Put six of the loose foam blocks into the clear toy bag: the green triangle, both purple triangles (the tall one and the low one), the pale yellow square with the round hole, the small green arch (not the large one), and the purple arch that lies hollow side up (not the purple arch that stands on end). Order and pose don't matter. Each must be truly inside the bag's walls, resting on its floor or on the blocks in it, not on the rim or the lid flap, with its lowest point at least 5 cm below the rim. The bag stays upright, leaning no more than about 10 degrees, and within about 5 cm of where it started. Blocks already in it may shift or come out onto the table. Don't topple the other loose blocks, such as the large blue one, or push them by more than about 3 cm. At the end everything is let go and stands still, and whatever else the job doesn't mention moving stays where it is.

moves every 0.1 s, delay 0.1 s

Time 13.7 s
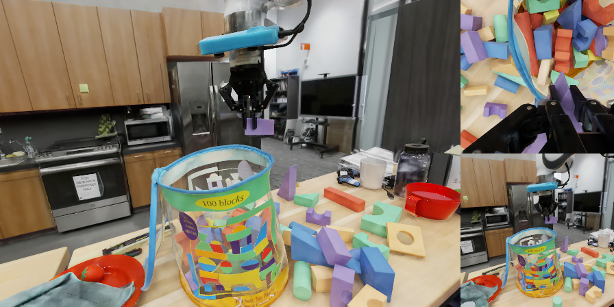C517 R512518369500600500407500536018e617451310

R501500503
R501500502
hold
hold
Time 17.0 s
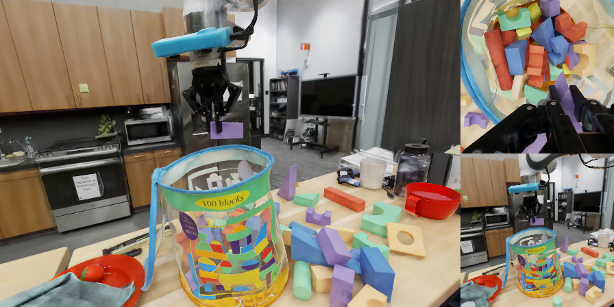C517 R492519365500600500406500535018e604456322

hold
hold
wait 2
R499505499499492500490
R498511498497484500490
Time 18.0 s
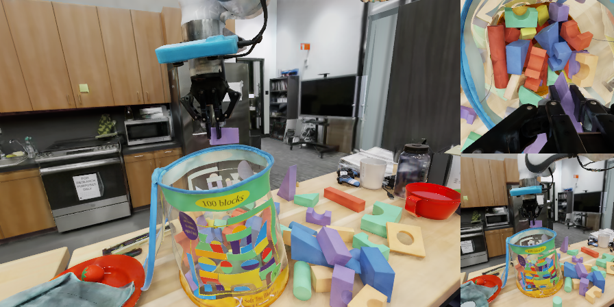C517 R492523364502600498401502516018e603457323

R494520496495471500490
R493519496495471500490
R493519497495471500490
R493519498495471500490
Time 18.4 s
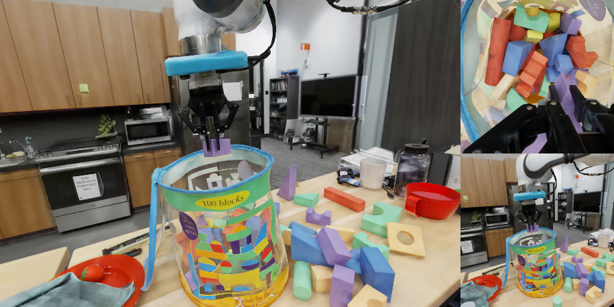C517 R491529363505600494401504489018e600459326

R493519498495471500490
R494518498495471500490
R494518498495471500490
R495518498495471499490
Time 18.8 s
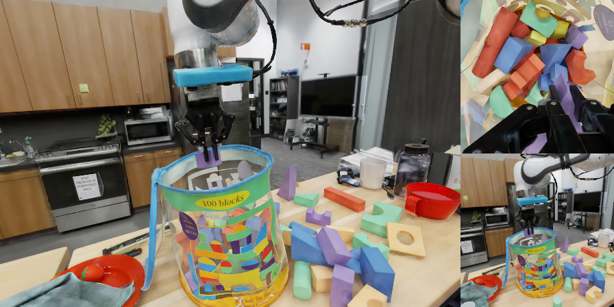C517 R489535362508599490409503460018e597462330

R495518498495471499490
R495519499495471499490
R495519499495471499490
R495519499495471499490
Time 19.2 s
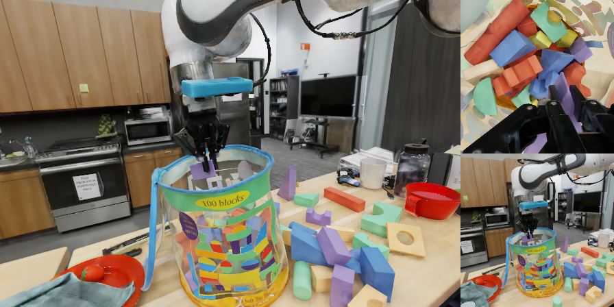C517 R489541361512599489423502436018e594465333

R494528498496478500490
R493537497497484500490
R492545496498489501490
R492538497499492501490
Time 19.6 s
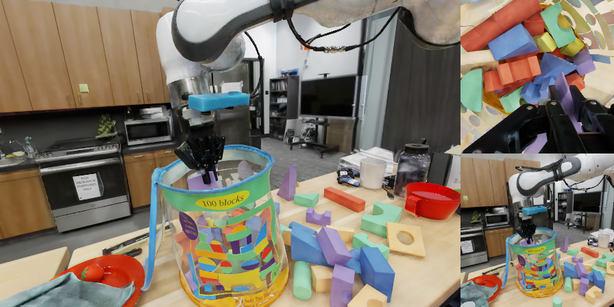C517 R488548361516598487434501425018e592468336

R493542497500494502490
R494543497501496502490
R496536497502497502490
R498535497502497502490
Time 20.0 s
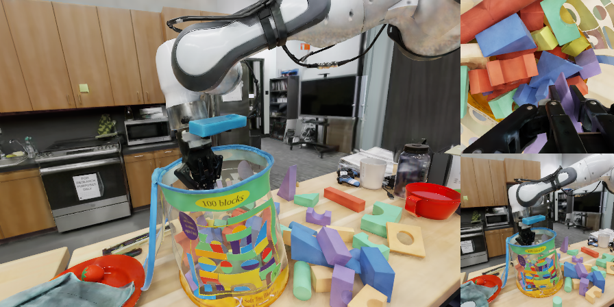C517 R486559360516598486437499423018e589471339

R498533499502498502490
R499529500502498502490
R500525501
R500519501
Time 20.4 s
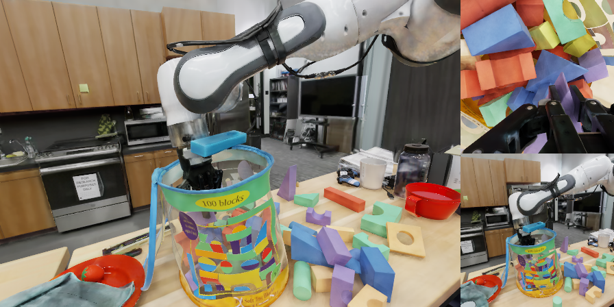C517 R486569359516598486438499422018e588473340

R500514501
R500509501502499501520
R500506501502499501520
R500505501503499501520
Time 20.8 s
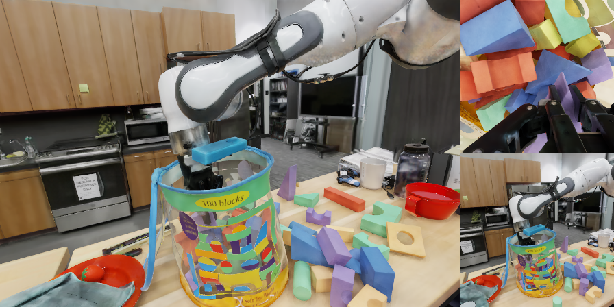C517 R486571359516598486438499422026e588474341

R500505501503499501511
R500505501
R500504500
R501502500
